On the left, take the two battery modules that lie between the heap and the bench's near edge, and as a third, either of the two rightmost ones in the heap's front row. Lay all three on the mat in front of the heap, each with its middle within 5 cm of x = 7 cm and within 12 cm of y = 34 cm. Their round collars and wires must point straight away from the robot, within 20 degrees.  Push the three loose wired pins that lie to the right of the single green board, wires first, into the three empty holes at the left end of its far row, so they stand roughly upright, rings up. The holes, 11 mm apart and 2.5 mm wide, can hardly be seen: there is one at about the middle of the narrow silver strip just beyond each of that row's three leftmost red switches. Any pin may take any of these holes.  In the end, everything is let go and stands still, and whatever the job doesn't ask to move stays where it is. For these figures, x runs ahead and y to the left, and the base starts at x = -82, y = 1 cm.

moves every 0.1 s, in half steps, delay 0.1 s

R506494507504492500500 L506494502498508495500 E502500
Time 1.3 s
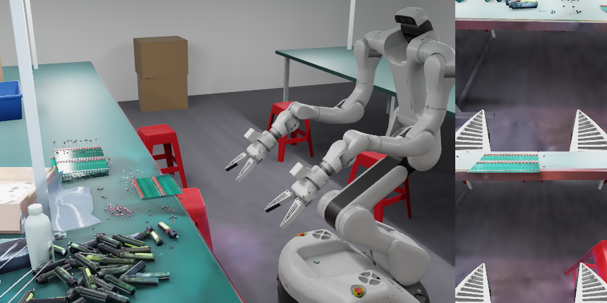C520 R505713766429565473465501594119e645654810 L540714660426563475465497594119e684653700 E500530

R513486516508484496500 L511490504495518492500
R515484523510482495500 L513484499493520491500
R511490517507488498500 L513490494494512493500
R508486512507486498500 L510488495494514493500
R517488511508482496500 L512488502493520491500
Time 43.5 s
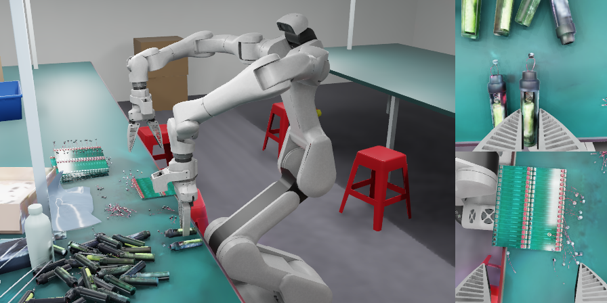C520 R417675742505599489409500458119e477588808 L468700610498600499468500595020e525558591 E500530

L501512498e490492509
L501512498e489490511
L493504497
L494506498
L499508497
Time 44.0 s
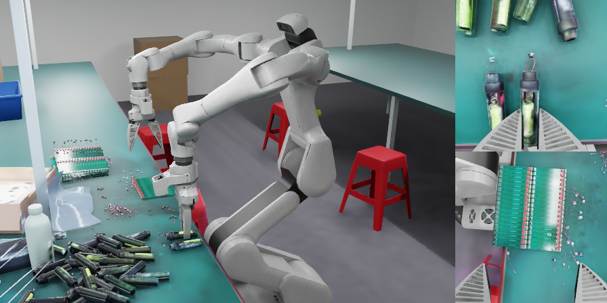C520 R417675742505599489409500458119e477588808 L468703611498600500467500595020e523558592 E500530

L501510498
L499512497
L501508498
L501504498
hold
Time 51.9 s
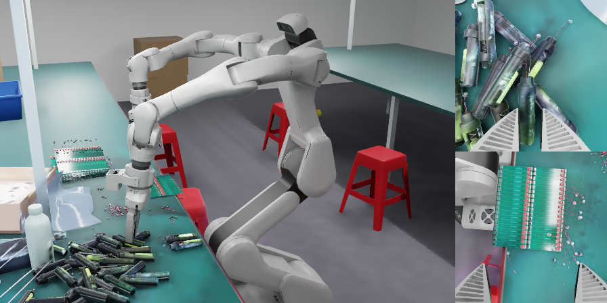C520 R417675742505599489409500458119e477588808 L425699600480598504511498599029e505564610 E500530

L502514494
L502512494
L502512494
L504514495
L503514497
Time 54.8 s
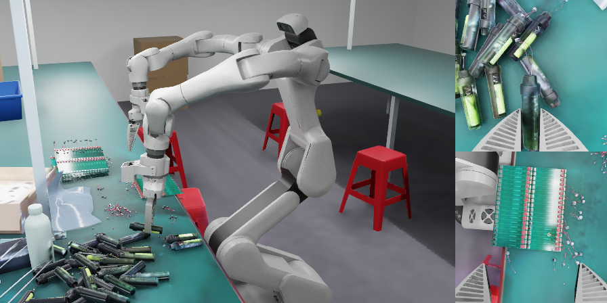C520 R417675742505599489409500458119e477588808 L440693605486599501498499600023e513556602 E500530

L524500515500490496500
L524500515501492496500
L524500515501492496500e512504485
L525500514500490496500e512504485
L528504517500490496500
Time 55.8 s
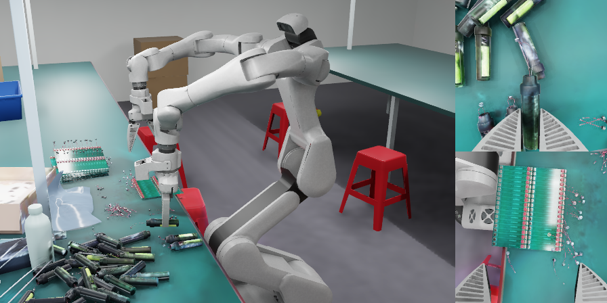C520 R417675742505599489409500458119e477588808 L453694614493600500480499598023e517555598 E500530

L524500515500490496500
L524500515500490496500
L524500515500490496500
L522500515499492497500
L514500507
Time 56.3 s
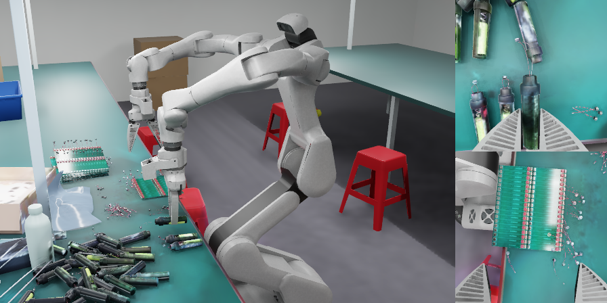C520 R417675742505599489409500458119e477588808 L459694618497600499472500596023e518554598 E500530

L511508506501498498500e495488509
L511516504501496498500e491492512
L504512508
L505512508500498500500
L510516508
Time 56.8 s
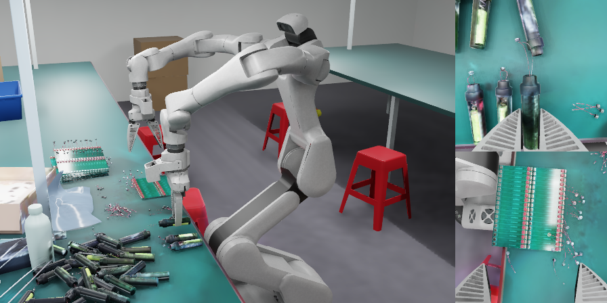C520 R417675742505599489409500458119e477588808 L461696619497600499469500595023e518553599 E500530

L512516507501498498500
L511514504
L509514503501498498500
L509514503e490500509
L507510503e492498510
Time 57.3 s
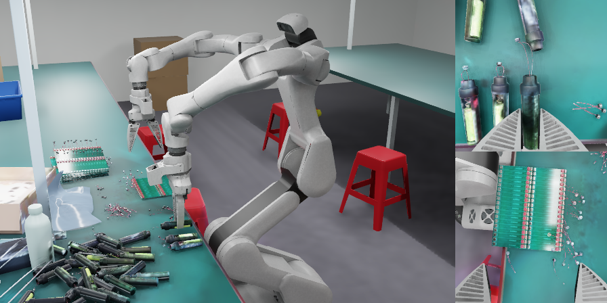C520 R417675742505599489409500458119e477588808 L463700620498600500467500594023e517554599 E500530

L499504504
L500508504
L503510503
L502512501
L501512498
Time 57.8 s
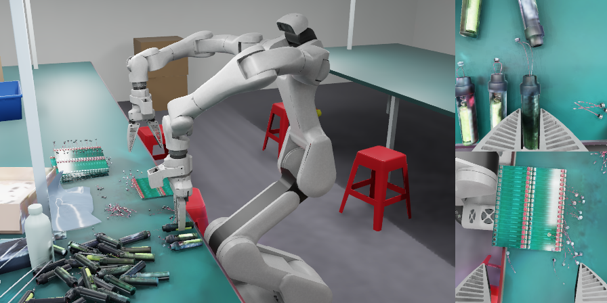C520 R417675742505599489409500458119e477588808 L463701621498600500467499594023e516554600 E500530

L501512496
L501512498
L501514498
L501512496
L501508496
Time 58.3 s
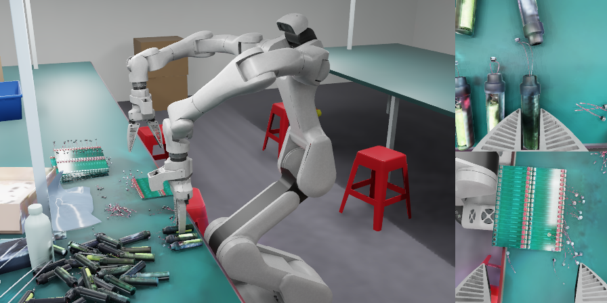C520 R417675742505599489409500458119e477588808 L463704622498600500467499594023e515556600 E500530

L500504496
L500502496
L501502496
hold
hold
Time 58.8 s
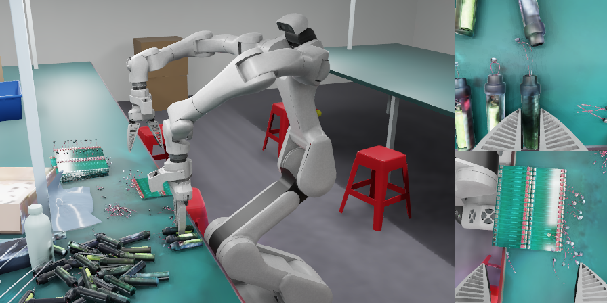C520 R417675742505599489409500458119e477588808 L463704621498600500467500594023e515556600 E500530

hold
hold
L502500501499498497517
L500500500498498499517
L499500502500500500511
hold
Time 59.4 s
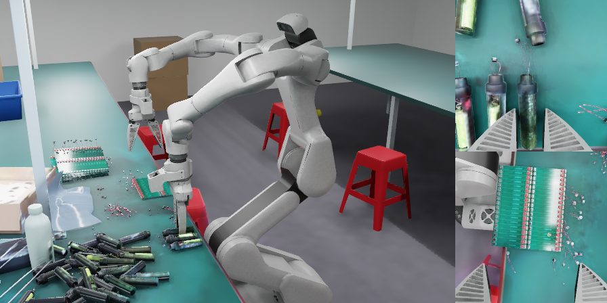C520 R417675742505599489409500458119e477588808 L463705621499600499467500594037e515556600 E500530

hold
hold
hold
R496504499503502499460 L499488502
R493506497504506500460 L500476504
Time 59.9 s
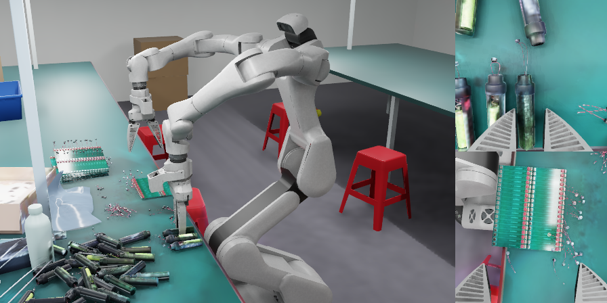C520 R417675742505599489409500458109e477588807 L463704621498600499467501594037e515556600 E500530

R489506494504508500460 L499470508
R488506493504508501460 L497468507
R489508496504508501460e485482488 L497468509
R489510496504508500480e485478488 L497468509
R477486487502508505494 L497472507
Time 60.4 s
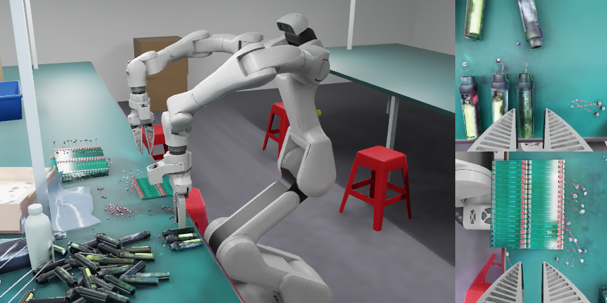C520 R415678741505600493406502465021e474587804 L463697622499600498467501594037e516552600 E500530

R485494490503508503500 L494482517501502503500
R492504493503506499500 L492490527500504504500
R491508495503508499500 L489494530500502506500
R493510495503508499500e486478486 L487494529500502506500
R496510494504508500500e486474486 L485494529498502506500
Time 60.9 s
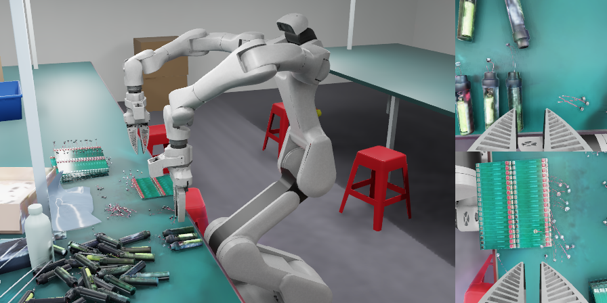C520 R414680740506600495404504472020e471585801 L461694627496600499468499595037e517550601 E500530

R475486486502508505500 L485494529498504506500
R485498490501506503500 L486494531
R493506497503506499500 L490494522
R497506497503506499500e489482485 L492498522500502504500
R498508495504506500500e487478484 L491500529
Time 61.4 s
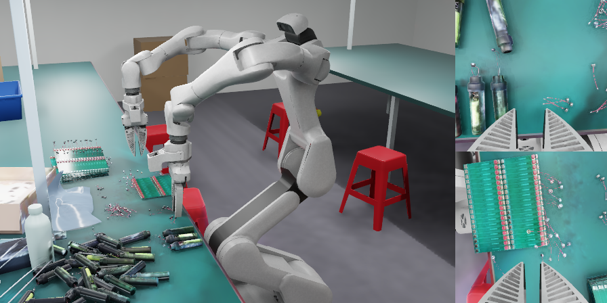C520 R411681739504600497403504477020e468582798 L459694633493600498471500596037e515549603 E500530

R480494490503506503500 L488500532500502504500e489492517
R486500493502508501500 L488500532498504506500e487492519
R491506495503508499500 L491500531498504506500
R494508493504508500500 L489500530
R492506493504508501500e486484480 L487500529500502504500
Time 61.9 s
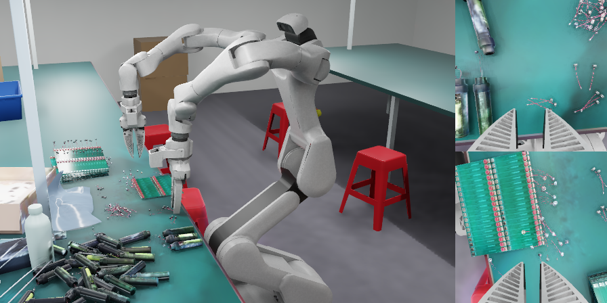C520 R408680738503600500401503484020e465579794 L456694640489599498474499596037e513548606 E500530

R494506493502506501500e489480483 L490500526
R486496493501506503500 L492500527499502504500
R488500493504506501500 L491500531499504504500
R491506495504506500500 L492502533500504504500
R494508493503508499500 L491502531500502504500
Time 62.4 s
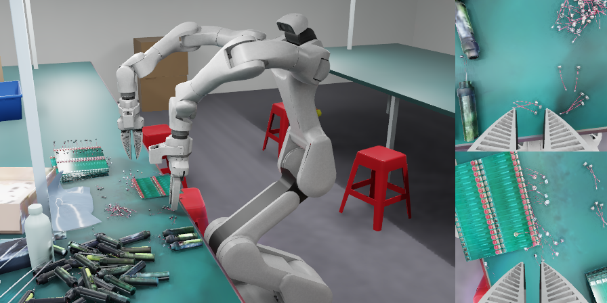C520 R405682737502600503401503489020e462577789 L454694647486599498476499597037e510549609 E500530

R492508493503508499500 L489502530498502506500
R492508493504508500500e489490477 L488500532498504506500
R495508492504508500500e489488477 L490500533
R489500494504506501500 L490502526500502504500
R491502497502506501500 L490502526
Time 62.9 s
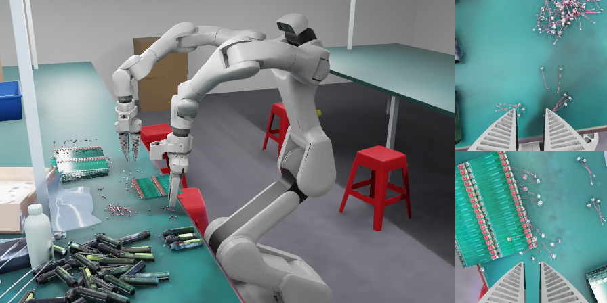C520 R403683735503600505400503496020e459577784 L452694653482598497478499597037e508549612 E500530

R493506497502506501500 L490500528499502504500
R494508493502506501500 L489500530498504506500
R495508492504508500500 L491502531
R494508493504508500500 L491502531500504504500
R495508492503508499500 L489500530
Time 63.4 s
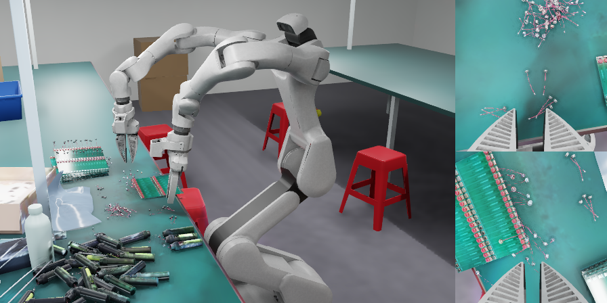C520 R401684735502600508400502502020e458578780 L449694660479598497480499598037e506550615 E500530

R495508492503508499500 L488500532500502504500
R496508494503506499500e493494478 L490500526498502506500
R496508492503506499500e493494478 L492502527
R488502493504506501500 L491500531500504504500
R490504492504506501500 L489500530
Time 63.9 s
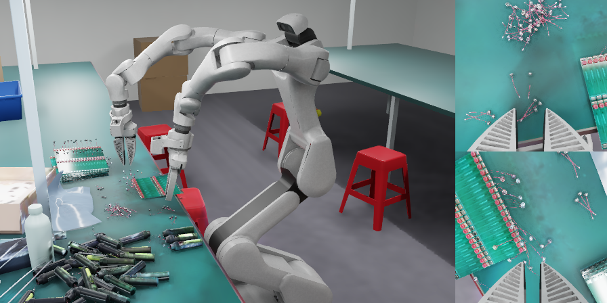C520 R399686734503599511400502509020e456578774 L447694667476597497483499599037e503551620 E500530

R495508492502508501500 L488500532500502504500
R495508492502508501500 L488502532500502506500
R494510493503508499500 L489502530498502506500
R495510492503506499500 L490500533499504504500
R499508491503506499500 L490500528
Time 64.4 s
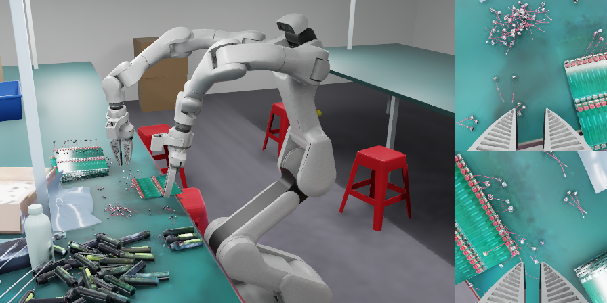C520 R396687733503599513401501515020e455580769 L445695674472596497486499599037e501553624 E500530

R499508491503506499500 L488500526500502504500
R496510492503508499500 L490500528500502506500
R497512490503508499500 L489500530500502506500
R497512490503508499500 L491502529
R499510491503506499500e497502469 L490502526499502504500e492500527
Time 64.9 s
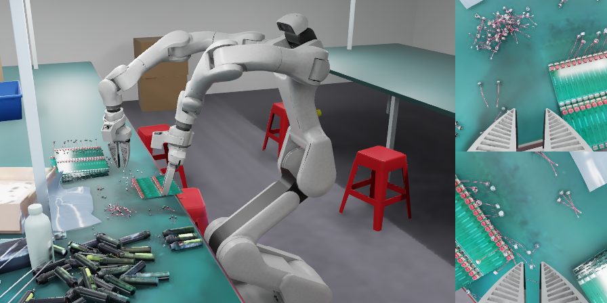C520 R394689732503599516402500521020e454583763 L442695680469595497487499599037e499554628 E500530

R499510491503506499500e498500471 L489500524e494498528
R490502492 L492500521500502504500
R494504493502504501500 L493500519
R499508497 L494500517
R503508497501504498500 L495500513499502502500
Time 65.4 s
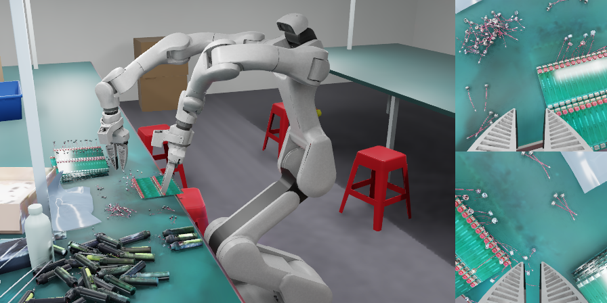C520 R392690730504598517403500525020e454584757 L441695685467594497489499599037e497554633 E500530

R503510499 L496504511
R503512499 L495508509
R503512497501502498500 L495508507
R503510497 L495508507
R503510497 L496508505
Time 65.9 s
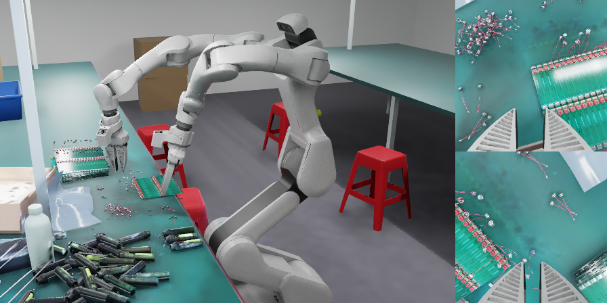C520 R392692730505598517404500528020e454586755 L440697687467594497490499599037e497556635 E500530

R503510499 L496510505499500502500
R501510498503500499500 L496510505
R501510498e500500483 L495508507
R500512500502500501500e500498487 L493508506501500503500
R494504493 L496508505
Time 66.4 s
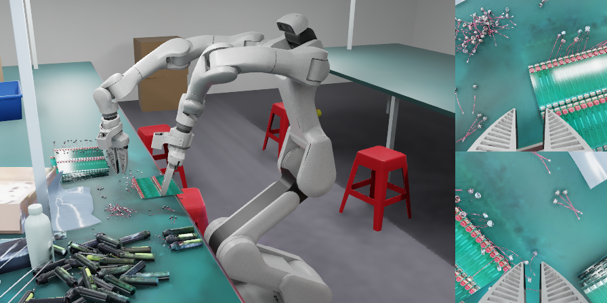C520 R392695730506598519404500528020e454587752 L439699688466594497490500600037e496558637 E500530

R498504495500502500500 L498510506e498500512
R500506496 L497510507e497500514
R503508497 L496504505
R502506501
R502504501
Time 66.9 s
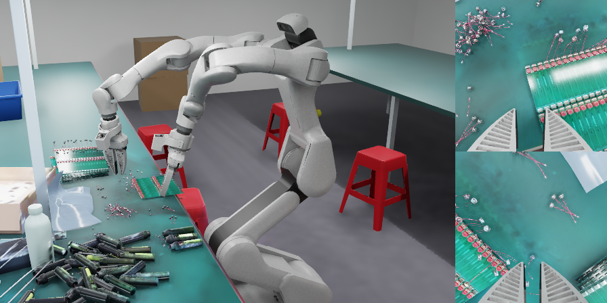C520 R392695729505598518404500529020e455588751 L439701689465594497491499600037e496558638 E500530

R502504501
R504504501
R503504503
hold
hold
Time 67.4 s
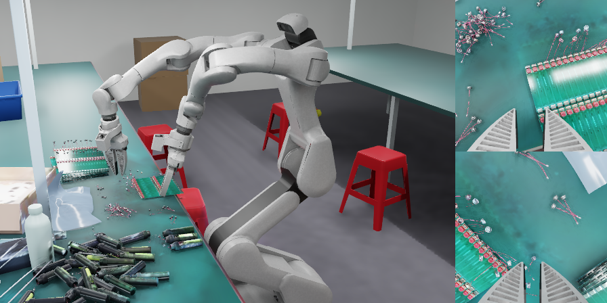C520 R392696729506598519404500529020e455590749 L439701689465594497490499600038e496558638 E500530

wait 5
R498510499500516500500
R496518499499530502500
R503516491500520500500
R509516488499518497500e525554445
R501516492498520499500
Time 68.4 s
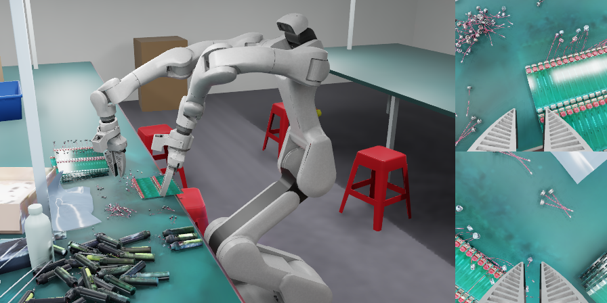C520 R390697730507598518410499544020e458596743 L439701689465594497490499600038e496558638 E500530

R508524490498520499500
R507516492497512501500
R506506496499506502500
R503500497
R502500494
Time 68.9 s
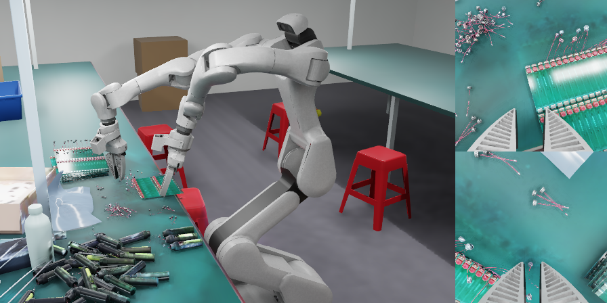C520 R391700730507598516415498552020e461603737 L439701689465594497490499600038e496558638 E500530

R502500494
R505500491e496494505
R504500495e495494507
R494494498
R496498499
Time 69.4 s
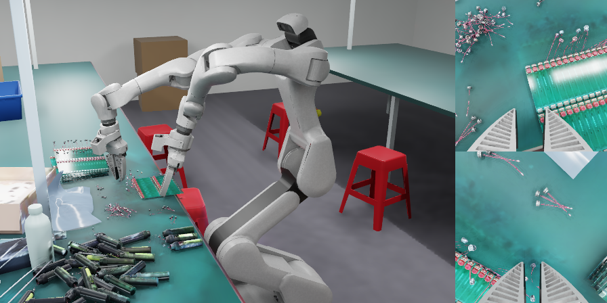C520 R391701730508598516415498553020e461603737 L439701689465594497490499600038e496558638 E500530

R501500498
hold
hold
hold
hold
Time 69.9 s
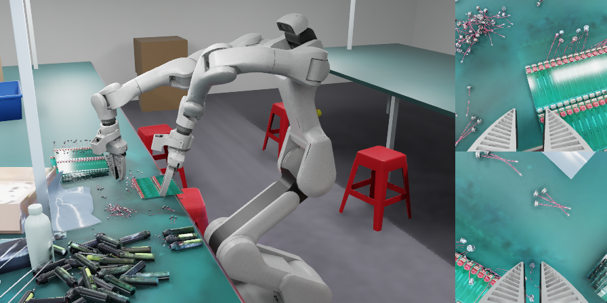C520 R392701729508598516415498553020e461603737 L439701689465594497490499600038e496558638 E500530

hold
hold
R500502500498500499500
R500504500496500500500
R501506503
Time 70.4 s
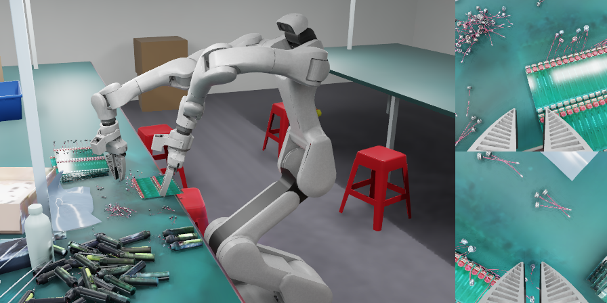C520 R391700729507599515415499553020e462605736 L439701689465594497490499600038e496558638 E500530

R505512504496500500500
R509516499494498500500e533552474
R509518503
R507512505
R505506504
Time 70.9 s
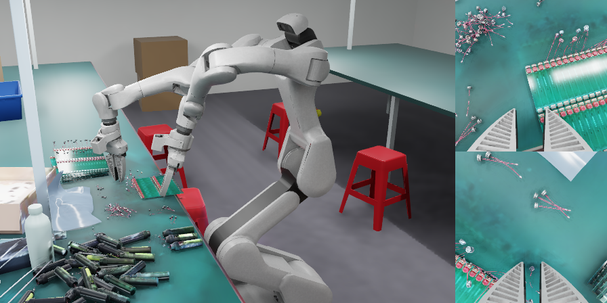C520 R391702729507599511415500553020e465610733 L439701689465594497490499600038e496558638 E500530

R503504503e507512498
R503504503e507512498
R503504503e506512500
R503504503e506512500
Re506512500
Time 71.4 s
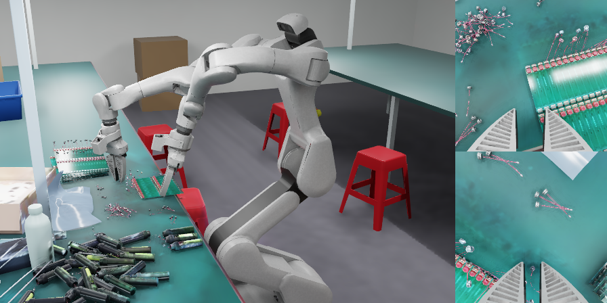C520 R392703730507599512415500552020e466610733 L439701689465594497490499600038e496558638 E500530

Re506510500
Re504510500
Re504510500
Re507508494
R501502498e507508494
hold
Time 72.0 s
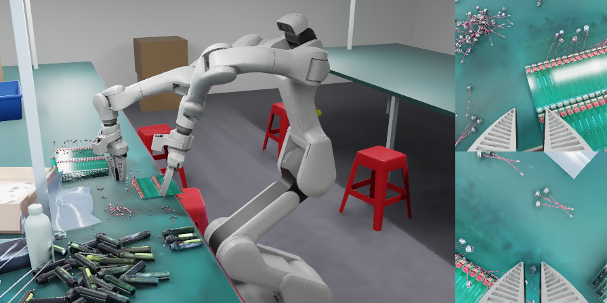C520 R392703729507599511415500552020e466610732 L439701689465594497490499600038e496558638 E500530

Re504508500
R499500504e504508500
Re504508500
Re504508500
Re504510500
Re507508494
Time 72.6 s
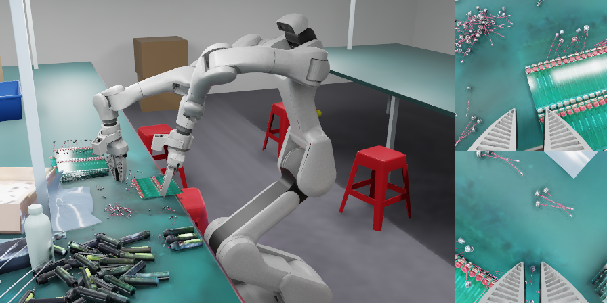C520 R392703730507599512415500552020e466610732 L439701689465594497490499600038e496558638 E500530

Re507508494
Re505508498
Re505508498
Re505508498
Re505508498
Re505508498
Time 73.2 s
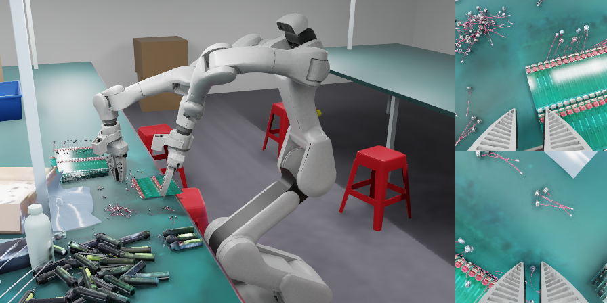C520 R392703730507599512415500552020e466610732 L439701689465594497490499600038e496558638 E500530

Re504508500
R500502500e507506494
Re507506494
Re505508498
hold
